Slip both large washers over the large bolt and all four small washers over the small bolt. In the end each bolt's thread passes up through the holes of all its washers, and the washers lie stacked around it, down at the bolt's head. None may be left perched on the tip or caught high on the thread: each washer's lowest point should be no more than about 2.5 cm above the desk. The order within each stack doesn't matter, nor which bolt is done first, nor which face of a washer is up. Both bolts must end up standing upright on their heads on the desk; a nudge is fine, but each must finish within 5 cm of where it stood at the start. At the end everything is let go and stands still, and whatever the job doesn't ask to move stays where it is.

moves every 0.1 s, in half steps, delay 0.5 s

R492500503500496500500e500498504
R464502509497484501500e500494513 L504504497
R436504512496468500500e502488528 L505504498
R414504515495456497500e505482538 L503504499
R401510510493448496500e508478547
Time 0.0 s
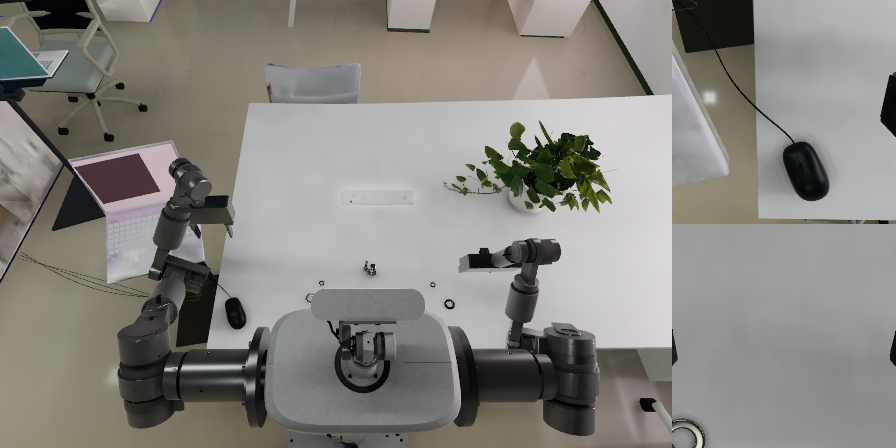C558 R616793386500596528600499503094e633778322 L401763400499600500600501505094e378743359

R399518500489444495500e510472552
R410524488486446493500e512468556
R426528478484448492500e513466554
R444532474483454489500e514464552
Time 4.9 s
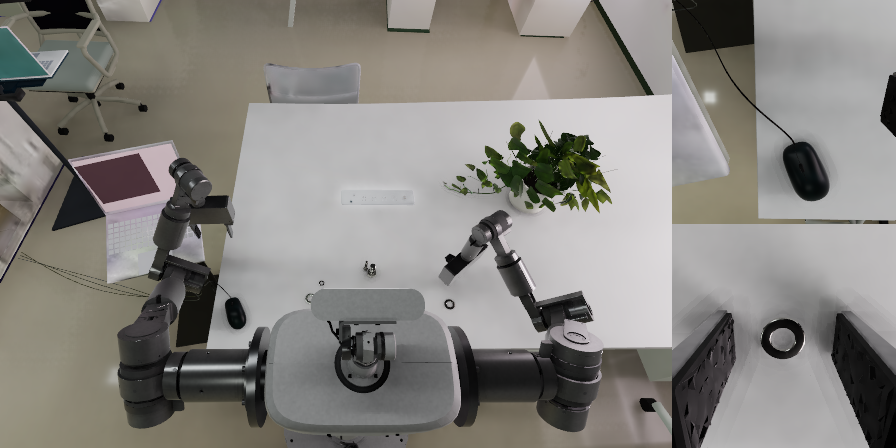C558 R602812385501600501576499565042e650765336 L401763400499600500600501504094e378743359

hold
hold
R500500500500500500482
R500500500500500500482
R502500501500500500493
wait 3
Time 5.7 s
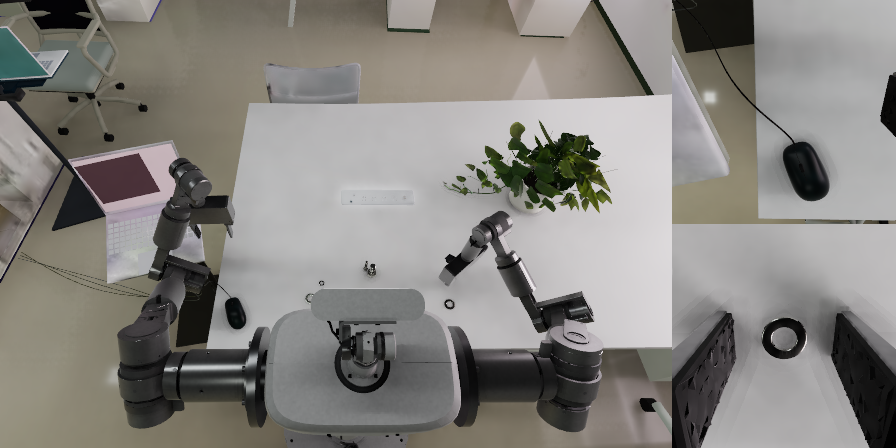C558 R602812385501600501576499565036e650765335 L401763400499600500600501504094e378743359

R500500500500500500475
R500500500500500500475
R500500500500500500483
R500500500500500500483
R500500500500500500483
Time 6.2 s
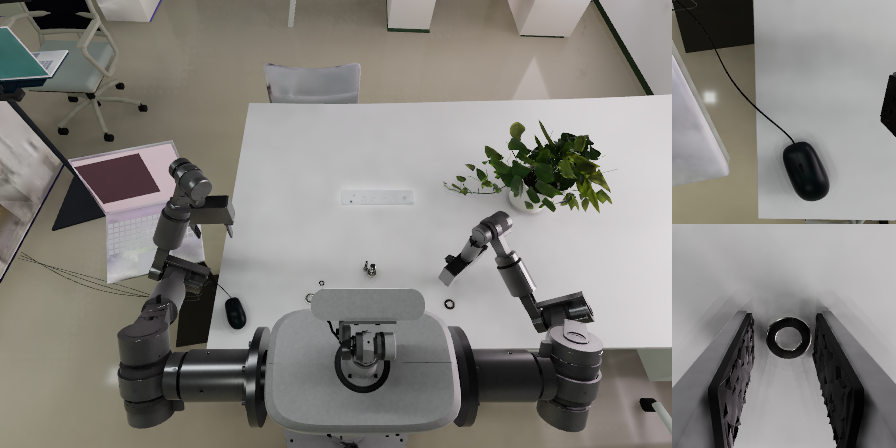C558 R602812385500600500576500565025e650765335 L401763400499600500600501504094e378743359

R497488501
R494476499
R484464501
R476458503
R466454505
R462454505
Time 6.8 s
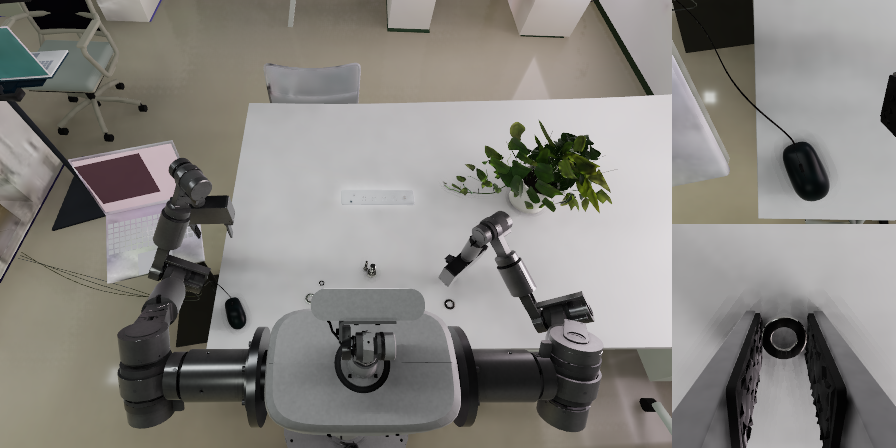C558 R602812384501600500576499565018e650765336 L401763400499600500600501504094e378743359

R455454504
R453452505
R445452506
R443454507
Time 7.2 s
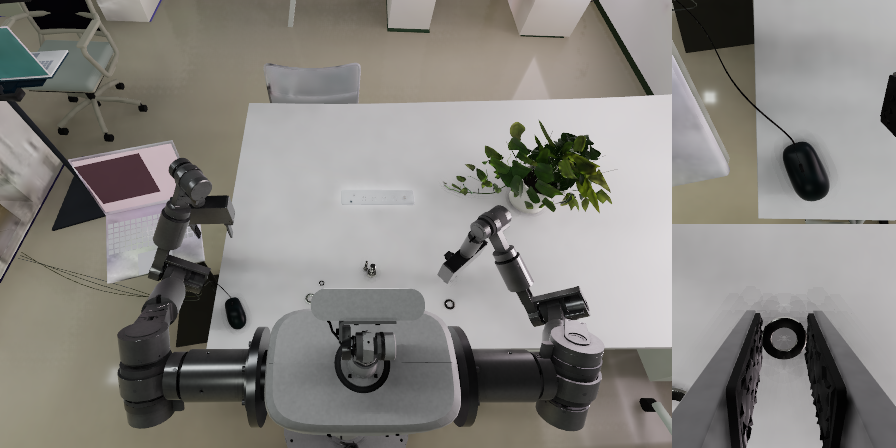C558 R599805385502600500576499565018e646764340 L401763400499600500600501504094e378743359

R438454507
R434454507
R460472504
R487492503e495490511
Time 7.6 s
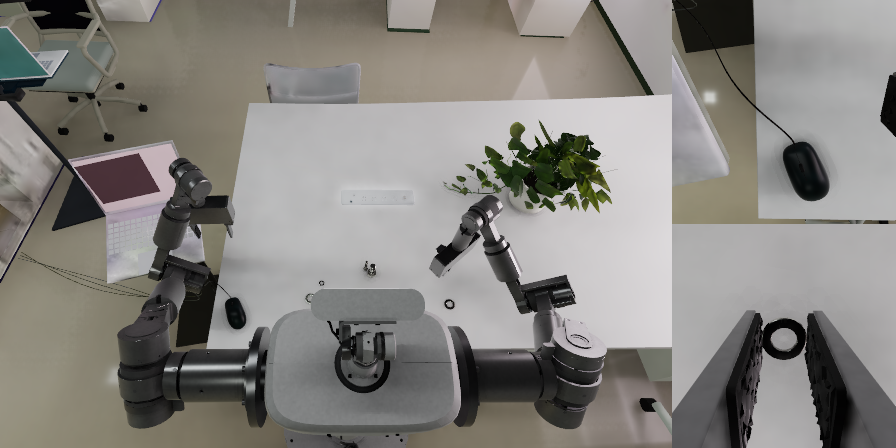C558 R590796386501600500576499565018e638761349 L401763400499600500600501504094e378743359

hold
hold
hold
hold
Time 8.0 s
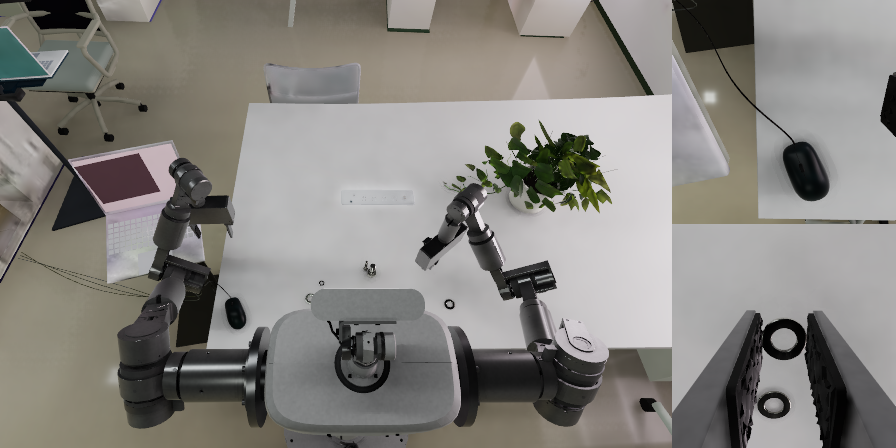C558 R577786387500600500576500565018e626757356 L401763400499600500600501504094e378743359

R484500505e487500504
R440506517498496504490e450500510
R386512530499492506490e406498513
R347516532499490506490e370494513
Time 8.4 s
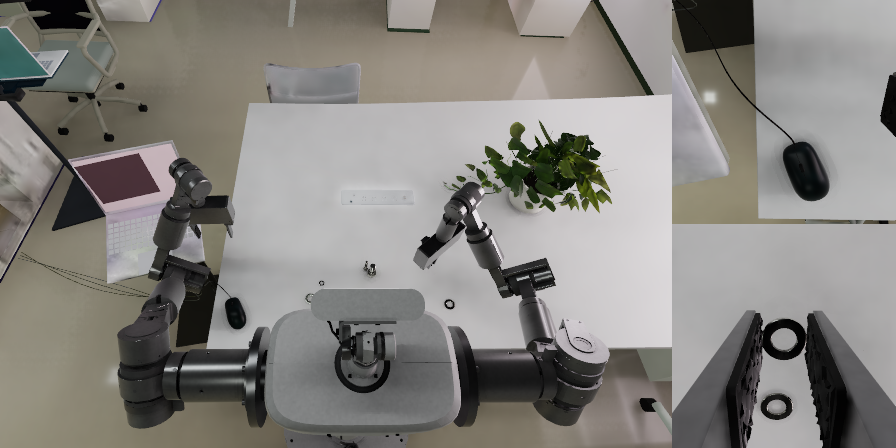C558 R577786387501600500576499565018e624756358 L401763400499600500600501504094e378743359

R326516524501486503490e350486504
R324518511500482500490e345480495
R342516498502482496490e359476487
R376512489503486495490e388478481
R422506490502490496490e430486487
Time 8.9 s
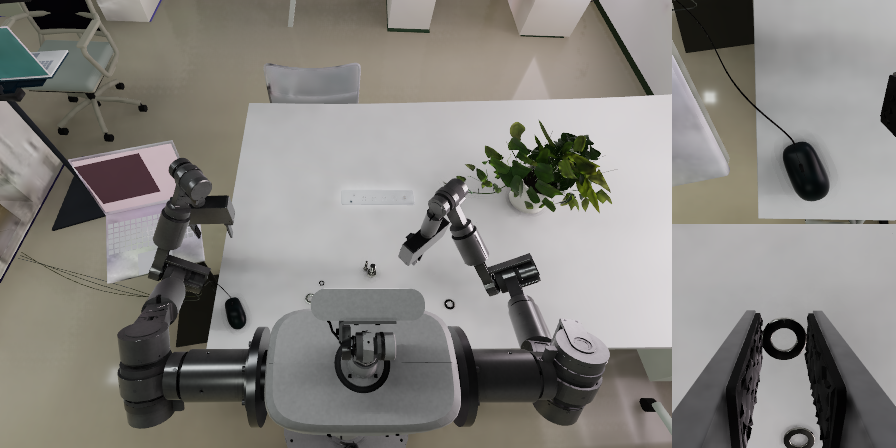C558 R561788392498600499574502567018e612755359 L401763400499600500600501504094e378743359

R471502496e474494494
R496500500
hold
hold
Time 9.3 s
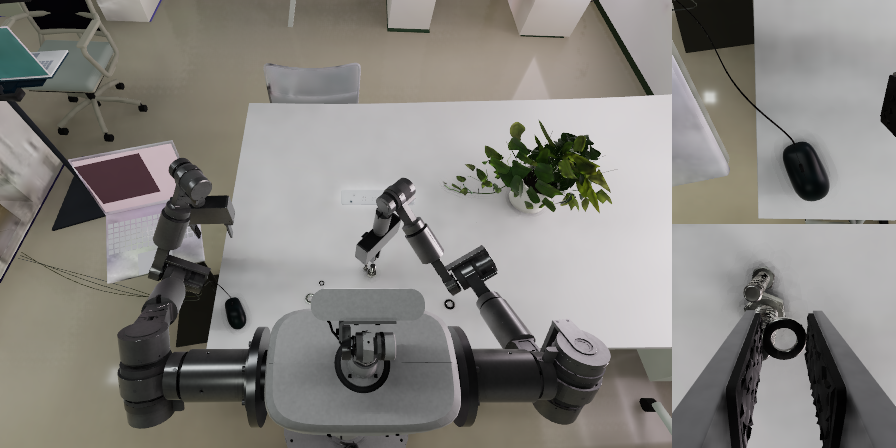C558 R527792394499600500566501575018e584752359 L401763400499600500600501504094e378743359

hold
R507504504e506502501
R520508510e517506502
R523508512e519506503
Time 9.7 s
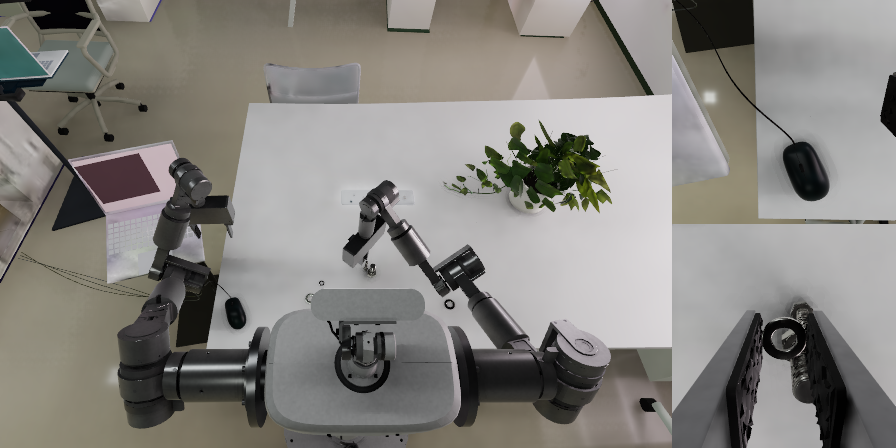C558 R521792393500600500563500577018e577751357 L401763400499600500600501504094e378743359

R512504506e510502503
hold
hold
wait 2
R501504498e502504496
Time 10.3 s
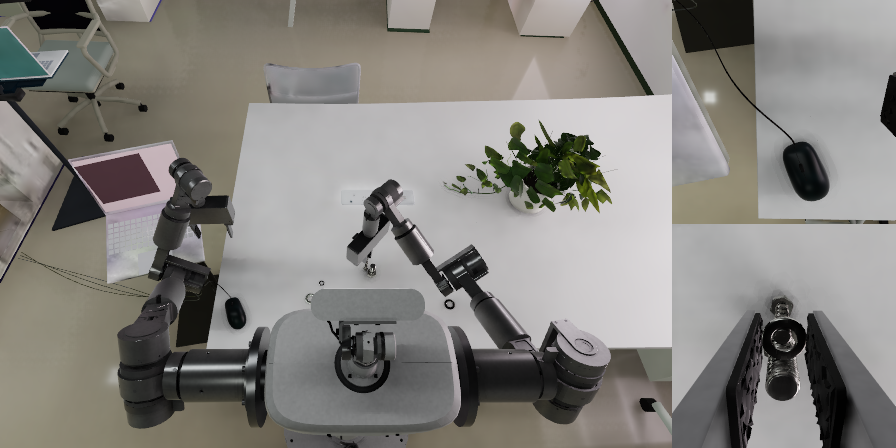C558 R524793395501600501564499577018e579751357 L401763400499600500600501504094e378743359

R503514495e506512492
R504516496502500501490e507516490
R504510497e505510494
hold
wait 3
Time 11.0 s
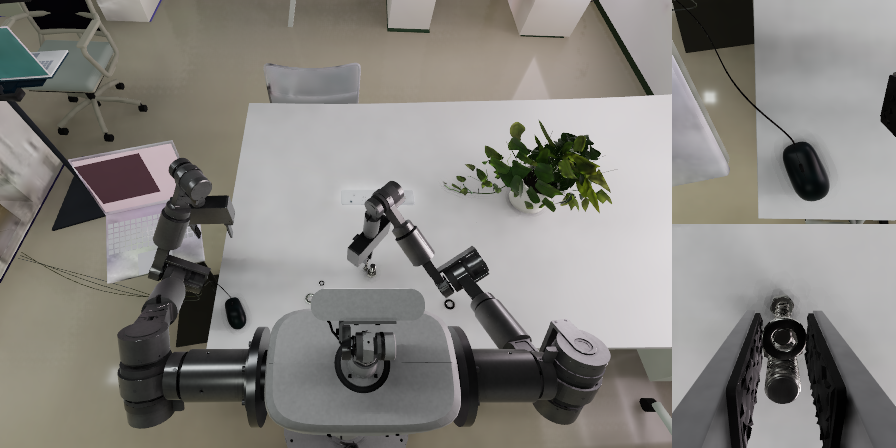C558 R524795394500600501564499577018e580752357 L401763400499600500600501504094e378743359

hold
R500502500
R500504500
R503506499
R501504498
R501504498
R503504499
R503506499
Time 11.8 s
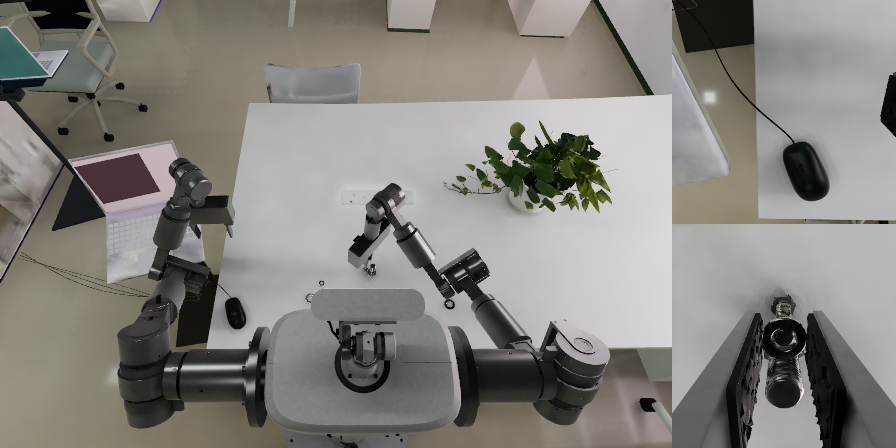C558 R525796394500600501563499577018e581754356 L401763400499600500600501504094e378743359

R500506500
hold
R501502498
R501504498
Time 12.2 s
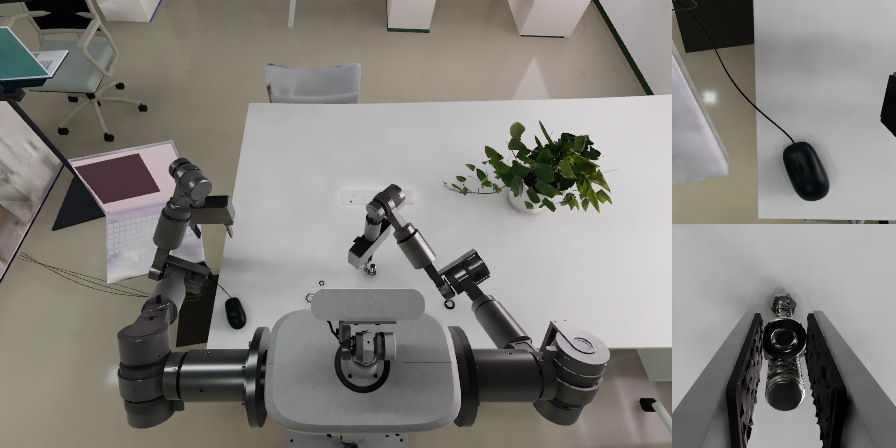C558 R525797394500600501563499577018e581754356 L401763400499600500600501504094e378743359

R501506498
R500504500
hold
hold
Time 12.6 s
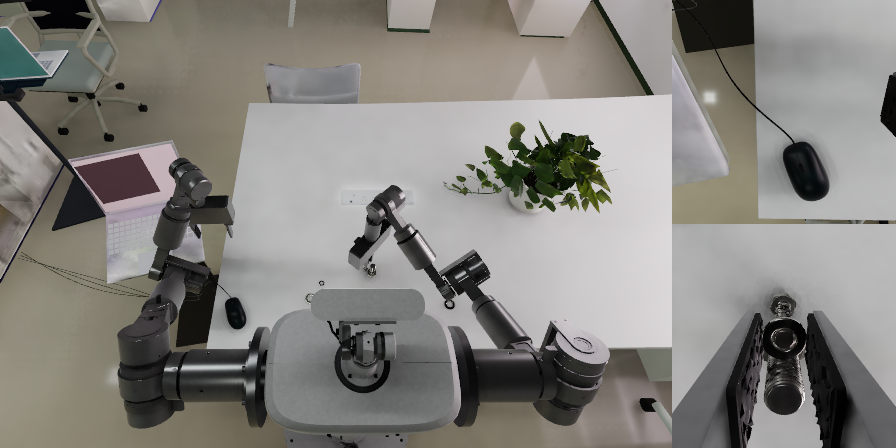C558 R525798394500600501564499577018e581755355 L401763400499600500600501504094e378743359

hold
hold
hold
R500506500
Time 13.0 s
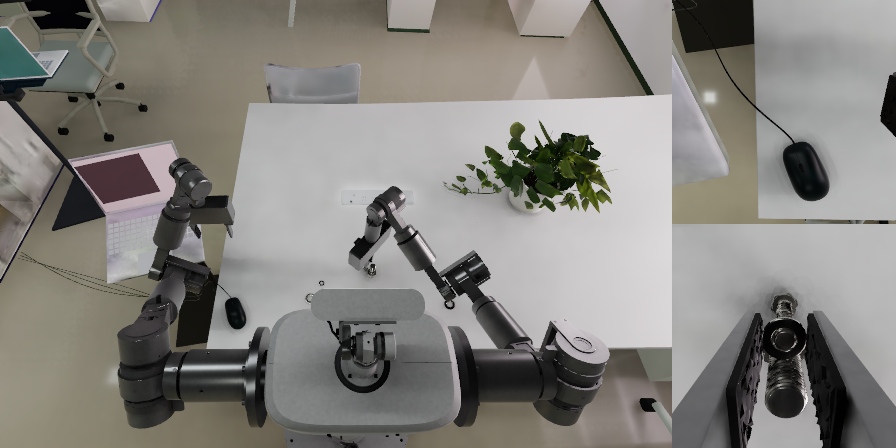C558 R525798393500600501564499577018e582755355 L401763400499600500600501504094e378743359

R499510502
R500518500502500501490
R500522500
R500526500
R500524500502500501490
R500524500
R501526498
R500520500
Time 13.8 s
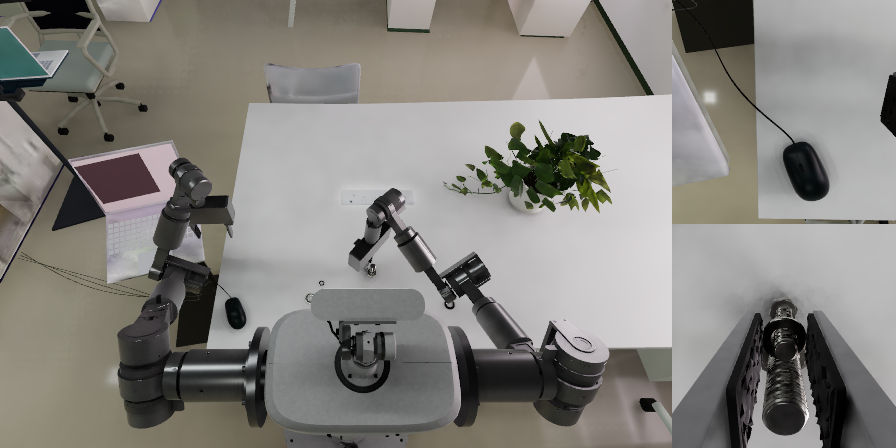C558 R525801394499600502563499577018e582757354 L401763400499600500600501504094e378743359

R500512500
R500504500502500501524
R500502500502500501524
R502502501500500500515
